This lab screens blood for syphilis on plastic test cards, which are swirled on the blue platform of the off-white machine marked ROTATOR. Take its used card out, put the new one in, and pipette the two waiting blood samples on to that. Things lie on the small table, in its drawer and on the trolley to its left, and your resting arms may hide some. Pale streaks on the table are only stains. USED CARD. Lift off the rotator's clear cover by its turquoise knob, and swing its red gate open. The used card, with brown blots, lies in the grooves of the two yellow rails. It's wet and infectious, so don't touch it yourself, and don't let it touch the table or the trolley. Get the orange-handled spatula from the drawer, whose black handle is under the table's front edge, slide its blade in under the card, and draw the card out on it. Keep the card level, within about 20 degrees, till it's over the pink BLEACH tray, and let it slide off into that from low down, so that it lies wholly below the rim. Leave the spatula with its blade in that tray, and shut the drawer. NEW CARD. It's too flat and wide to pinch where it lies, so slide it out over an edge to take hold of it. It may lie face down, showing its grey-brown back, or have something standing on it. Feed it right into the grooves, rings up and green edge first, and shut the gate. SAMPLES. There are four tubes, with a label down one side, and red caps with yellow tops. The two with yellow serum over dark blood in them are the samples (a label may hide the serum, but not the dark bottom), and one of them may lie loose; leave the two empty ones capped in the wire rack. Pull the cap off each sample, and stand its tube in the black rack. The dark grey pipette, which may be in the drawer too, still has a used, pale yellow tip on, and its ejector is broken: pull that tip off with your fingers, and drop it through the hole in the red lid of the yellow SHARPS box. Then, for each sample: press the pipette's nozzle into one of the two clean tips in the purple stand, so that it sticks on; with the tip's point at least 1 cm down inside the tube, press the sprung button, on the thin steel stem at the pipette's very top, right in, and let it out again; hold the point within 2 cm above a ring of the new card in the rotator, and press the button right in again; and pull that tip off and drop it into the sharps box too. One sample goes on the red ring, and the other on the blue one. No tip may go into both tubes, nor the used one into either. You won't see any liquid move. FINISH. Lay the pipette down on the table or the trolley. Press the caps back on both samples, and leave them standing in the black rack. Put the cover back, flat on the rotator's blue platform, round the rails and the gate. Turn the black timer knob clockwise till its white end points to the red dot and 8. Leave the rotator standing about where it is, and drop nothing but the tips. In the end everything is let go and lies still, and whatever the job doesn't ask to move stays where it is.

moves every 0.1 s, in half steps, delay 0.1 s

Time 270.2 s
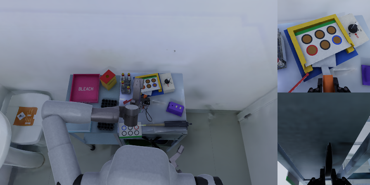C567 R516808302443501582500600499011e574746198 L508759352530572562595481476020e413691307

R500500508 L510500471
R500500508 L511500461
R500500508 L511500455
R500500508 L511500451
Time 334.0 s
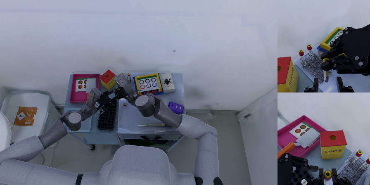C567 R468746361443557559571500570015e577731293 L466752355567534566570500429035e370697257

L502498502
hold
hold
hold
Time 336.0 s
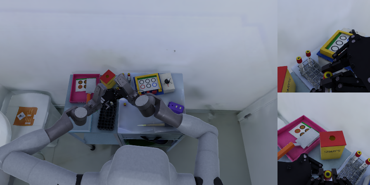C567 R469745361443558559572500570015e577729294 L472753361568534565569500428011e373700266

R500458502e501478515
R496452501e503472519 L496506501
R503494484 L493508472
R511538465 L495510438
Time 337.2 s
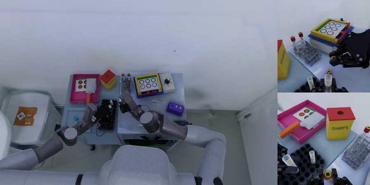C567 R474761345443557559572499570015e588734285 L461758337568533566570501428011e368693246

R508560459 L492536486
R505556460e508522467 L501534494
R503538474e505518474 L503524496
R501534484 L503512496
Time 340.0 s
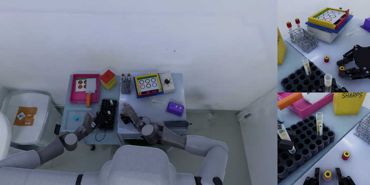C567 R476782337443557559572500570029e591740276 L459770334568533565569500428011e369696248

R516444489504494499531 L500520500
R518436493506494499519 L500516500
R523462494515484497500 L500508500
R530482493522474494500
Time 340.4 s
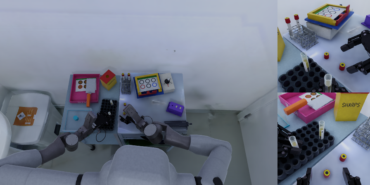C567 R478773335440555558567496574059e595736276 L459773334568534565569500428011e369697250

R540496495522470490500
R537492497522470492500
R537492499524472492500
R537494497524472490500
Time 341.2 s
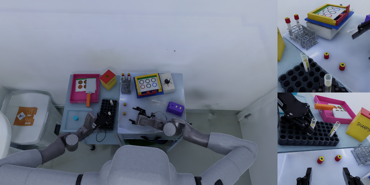C567 R489770331421546541526464589059e613718273 L459773334568534565569500428011e369697251

R538498503520472490500e520478481
R538496505522472490500
R536494505522472492500
R536496505520472492500
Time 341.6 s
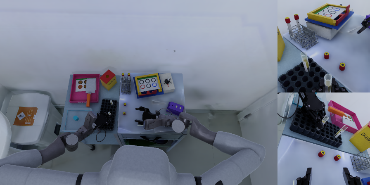C567 R495769330416545530503449586059e616713270 L459773334568534565570500428011e369697251

R536496505522472490500
R533496506522472490500
R534496504520470490500
R534496504520470490500
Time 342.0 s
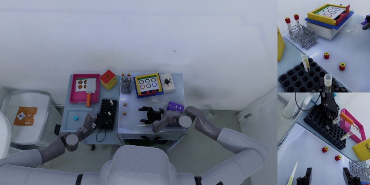C567 R501768329413547516480437575059e618710270 L459773334568534565570500428011e369697251

R533496506522472492500
R531496506522472492500
R530496504520472490500
R526492505522470490500
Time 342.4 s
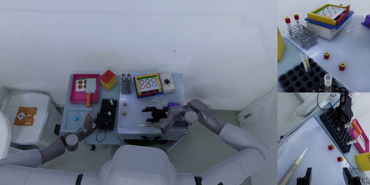C567 R508768328414551504460429558059e618708272 L459773334568534565570500428011e369697251

R526492505522470492500
R526494505522470492500
R526494503522470490500
R526492505522470492500
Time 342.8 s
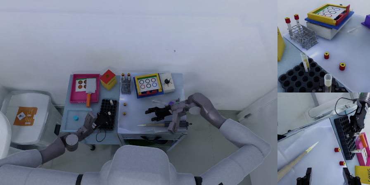C567 R514768327418557492444425534059e616706275 L459773334568534565570500428011e369697251

R524492504520470492500e492502511
R524494503520472490500
R522494500522472492500
R522496500520470492500
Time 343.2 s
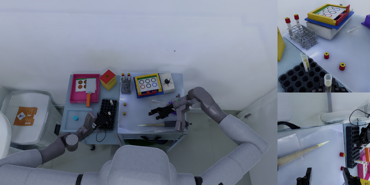C567 R519768327426565484433426508059e615706277 L459773334568534565570500428011e369697251

R522494502520470492500
R520492502522470492500
R523494498520470490500
R529494499521468486500
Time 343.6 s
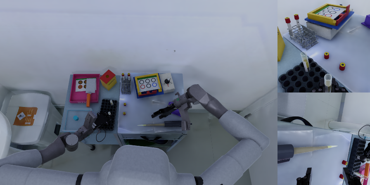C567 R524768326435572478430431482059e613700281 L459773334568534565570500428011e369697251

R525492499521468488500
R523492498521468488500
R511494498513482494500
R509494496511484496500
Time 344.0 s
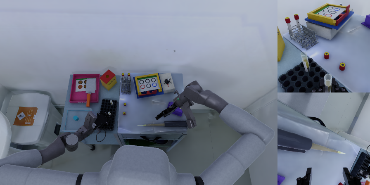C567 R529767326447581476431442458059e612689285 L459773334568534565570500428011e369697251

R513498494511480494500e495468507
R511496496511480494500e490458508
R513496498514480492500
R513496496514480492500
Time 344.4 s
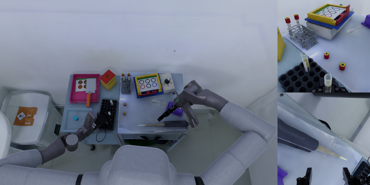C567 R532768325454585476435449444059e610684286 L459773334568534565570500428011e369697251

R511496494512480492500
R505496497507486495500e489460506
R498496500e489466504
R502496500
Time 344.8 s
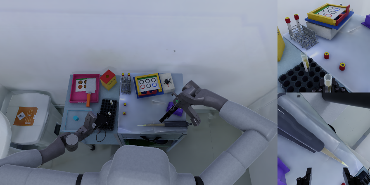C567 R534768324460589477439456434059e609679287 L459773334568534565570500428011e369697251

R498496500
R496498497
hold
hold
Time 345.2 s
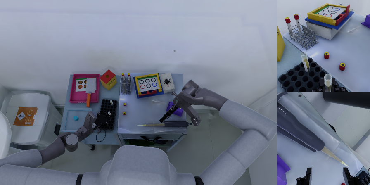C567 R534767324461589477440456434059e609678287 L459773334568534565570500428011e369697251

hold
R511498498509486496500
R519498495516474491500
R520498494518470489500
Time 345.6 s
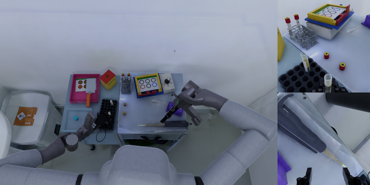C567 R536767324464591478443460428059e609676287 L459773334568534565570500428011e369697251

R520498494519468487500e486456499
R520498494519466487500e485454501
R523498496519466485500
R522498494517468485500
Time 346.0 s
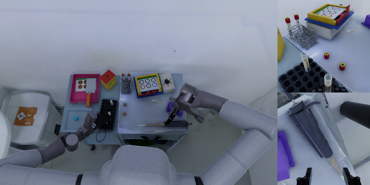C567 R540767323477596484460475412059e607669286 L459773334568534565570500428011e369697251

R520498492515466487500
R518498491515466487500
R520498494517466487500
R518496491515466487500e503492493
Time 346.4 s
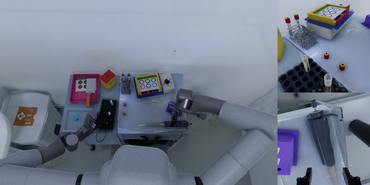C567 R544767322490599492481490402059e606664285 L459773334568534565570500428011e369697251

R518496491515466487500e503494493
R507508493510480492500
R505516495503492496500
R504518499
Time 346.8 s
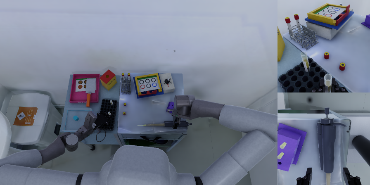C567 R547768320498600499499499400059e606663284 L459773334568534565570500428011e369697251

R502518498500496498500
R502518500
R502516500502496498500
R502516500502496498500
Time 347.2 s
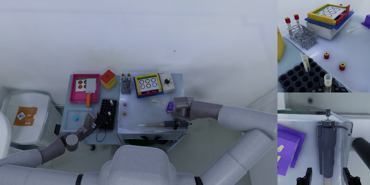C567 R548771320499600500501500400059e605664286 L459773334568534565570500428011e369697251

R500510498
R500506498
hold
hold
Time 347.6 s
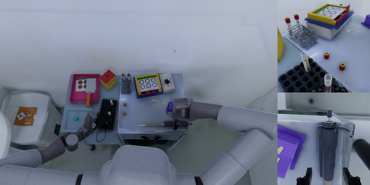C567 R548773320500600500502500400059e605665286 L459773334568534565570500428011e369697251

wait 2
R500522498 L500500500500500500519
R503544496 L500500500500500500519
R503552494 L500500500500500500515
R503550496
R500530498498500498460
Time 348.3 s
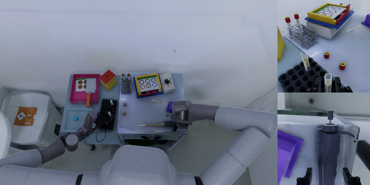C567 R548781320500600501503501400059e604669288 L459773334568534565570500428028e369697251

R500510498498500498460
R502500502500500500460
R502500502500500500463
R501500504500500500463
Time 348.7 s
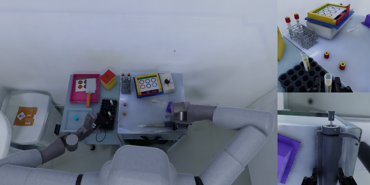C567 R548783319500600500503500400038e604671290 L459773334568534565570500428029e369697250

R501500504500502500463
L491470492
L485444485
L487452493
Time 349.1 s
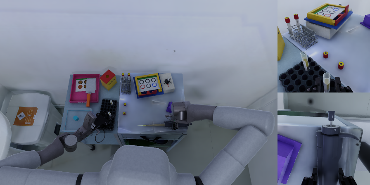C567 R548783320500600500503500400038e604671290 L458770332568535565569499428029e368695247

L487450493
L482438486
L487452493
L496480501
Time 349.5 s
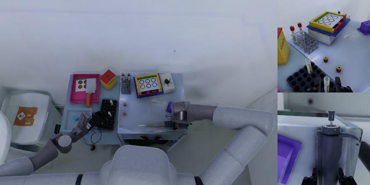C567 R548783320500600500503500400038e604671290 L455760329568534565569499428029e368689238

L500496502
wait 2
R500480500 L499484526500506498500
R500460500 L498472553501514496500
R498450502 L495462570505516497500
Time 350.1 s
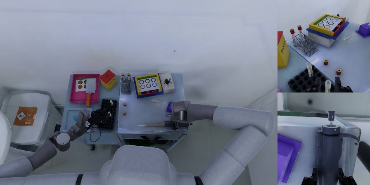C567 R548781319501600499503499400038e604670289 L455758332571534562567498426029e368689238

R498468502 L495476548504508501500
R491478502499506506490 L493488549504508501500
R484476501494512509490 L493494560502514500500
R482472507494514509490 L487490577504514501500
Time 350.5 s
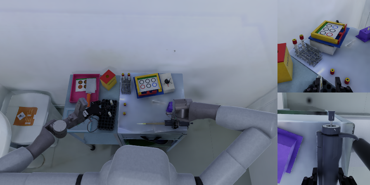C567 R547775319498600498500498400038e605667287 L454754343576532556560498420029e368691244

R488480508497510506490 L493492549502508500500
R486486508495512507490 L489494549502508500500
R478488506490516510490 L486496561502514500500
R476488510490520512490e508524501 L481494578502512502500
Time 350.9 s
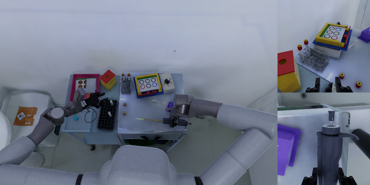C567 R543771320492599494491493401038e605667287 L453752353581532549552499415029e369695253

R485492505495512507490e508520500 L488496551502506502500
R483494505492512509490 L489492549502508502500e513522537
R477490504490518510490 L487492559500514502500e522528553
R476488510490520510490 L482488576500512500500
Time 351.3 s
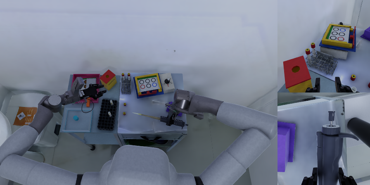C567 R539769321485598488480485403038e606670287 L450751365585533542544500410029e372699263

R485492505493512507490 L487496548500506500500
R486494508495510507490 L487494548502506502500
R481492505492512509490 L489500549500510502500
R482492507492512509490e493494505 L488496553502508500500
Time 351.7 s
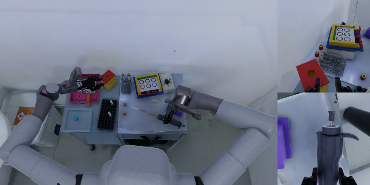C567 R535768323478596484471478407038e606672288 L447750375587534535538499407029e377702273

R487494506493510507490e491490504 L490498543502506500500
R491494506495508503490 L491498537500504502500
R493494505498506502490 L496498524
R489494504497506504490 L498498512
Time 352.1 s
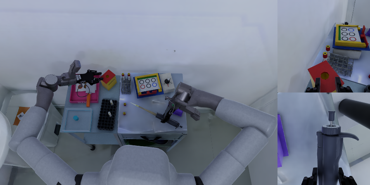C567 R533766323472594482466473410038e605672289 L446750383589534531533500406029e383704282

R485494505495508507490
R487494506495510507490
R487494506495510505490e491490504
R487492506495508505490e489486504
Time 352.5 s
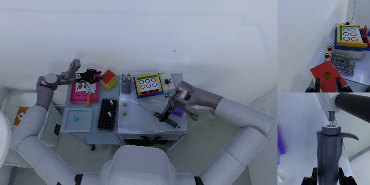C567 R530765324467592480461467414038e605673290 L445750383589534531534500406029e384704283

R490492508495508503490
R493494505497506504490
R498498502
hold
